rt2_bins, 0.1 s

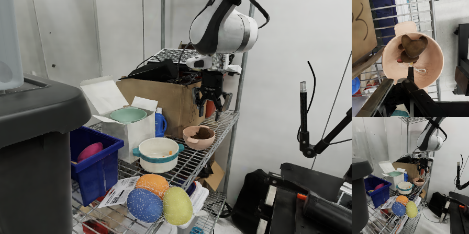R 606 -276 123, 1 -2 -100, -100 4 -1, 60. Camera 345 349 372, 50 -79 -36, -83 -55 3

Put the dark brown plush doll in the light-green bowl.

0 128 128 128 128 128 128 83
